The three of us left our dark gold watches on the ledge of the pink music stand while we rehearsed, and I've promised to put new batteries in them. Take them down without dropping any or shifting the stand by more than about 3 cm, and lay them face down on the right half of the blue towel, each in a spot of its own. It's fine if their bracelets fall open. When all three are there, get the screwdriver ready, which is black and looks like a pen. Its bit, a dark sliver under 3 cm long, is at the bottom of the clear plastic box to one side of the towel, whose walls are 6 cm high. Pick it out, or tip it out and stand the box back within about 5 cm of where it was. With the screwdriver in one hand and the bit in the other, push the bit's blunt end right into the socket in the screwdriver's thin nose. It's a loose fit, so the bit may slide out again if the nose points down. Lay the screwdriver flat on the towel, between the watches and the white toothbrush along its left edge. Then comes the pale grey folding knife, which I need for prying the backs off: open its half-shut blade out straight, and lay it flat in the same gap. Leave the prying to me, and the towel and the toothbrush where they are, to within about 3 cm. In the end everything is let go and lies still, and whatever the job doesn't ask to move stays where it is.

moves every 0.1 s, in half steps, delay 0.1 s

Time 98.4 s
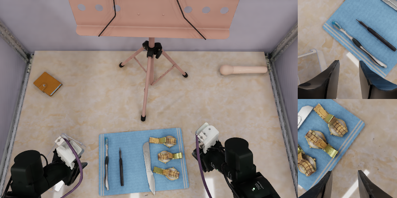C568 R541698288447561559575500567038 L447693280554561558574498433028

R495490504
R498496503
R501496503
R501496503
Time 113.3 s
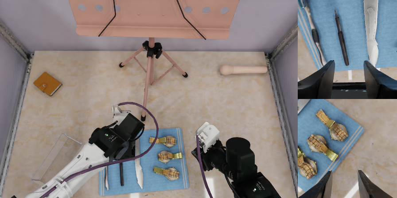C568 R540697289446559560574499567038 L475707285500597524600501497041

L425414489559540491500
L447434503546530493500
L464448506535522496500
L481462512525514497500
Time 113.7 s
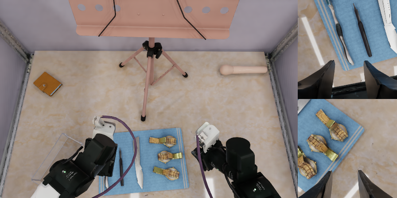C568 R540697289446559560574499567038 L463698279510589544598500479041

L490470513518508497500
L496474511515504495500
L496474511513502494500
L497474510513500494500
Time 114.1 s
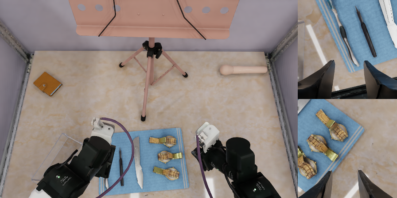C568 R540697289446559560574499567038 L462697280512588547596501474041

L495474509513500494500
L496476507510500495500
L497482505508500495500
L500492504
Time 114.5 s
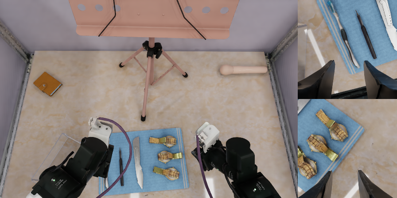C568 R540697289446559560574499567038 L461694281514585551596500474041

hold
hold
hold
hold
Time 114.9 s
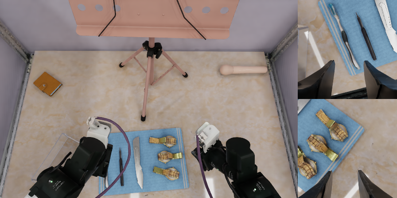C568 R540697289446559560574499567038 L461693281514584552596500474041

hold
hold
hold
hold
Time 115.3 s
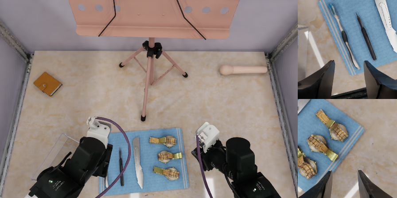C568 R540697289446559560574499567038 L461693281514584552596500474041

hold
hold
hold
hold
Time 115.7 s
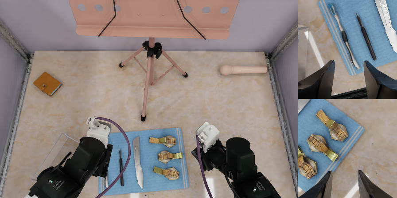C568 R540697289446559560574499567038 L461693281514584552596500474041

hold
hold
hold
hold
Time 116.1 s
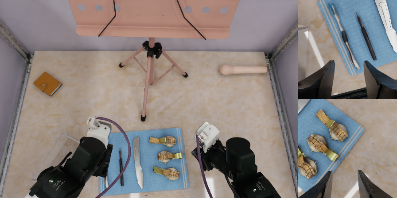C568 R540697289446559560574499567038 L461693281514584552596500474041

done
